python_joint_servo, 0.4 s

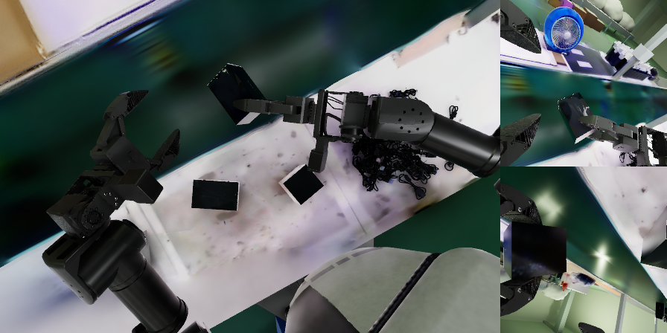R joints -7 -37 32 -109 74 -19 18, 454 -14 134, 60 70 -39, 3 47 88, 68. L joints -8 17 7 -115 -26 -3 -79, 491 133 260, 46 -73 -50, -78 -7 -63, 92. Camera 292 55 890, 3 -2 -100, -48 -88 0
right.servo_j([-0.118, -0.652, 0.565, -1.902, 1.294, -0.327, 0.306])
right.gripper.move(0.068)
left.servo_j([-0.132, 0.289, 0.124, -2.005, -0.453, -0.053, -1.385])
left.gripper.move(0.092)

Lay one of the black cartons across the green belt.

right.gripper.move(0.060)
left.servo_j([-0.442, 0.355, -0.275, -1.804, -0.643, -0.415, -1.418])
